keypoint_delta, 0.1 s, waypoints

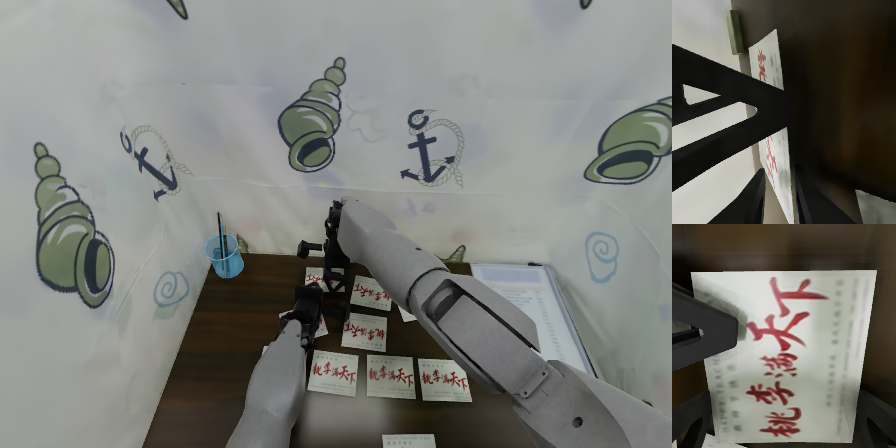R -10 786 496, -15 97 -21, 1 21 98, 90. L -58 784 459, 14 50 85, -9 86 -50, 18. Base. Camera 808, 0 75 66, 100 0 0

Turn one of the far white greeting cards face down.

R497498499502502506502498498 L500496499501494503499514493 B499500500
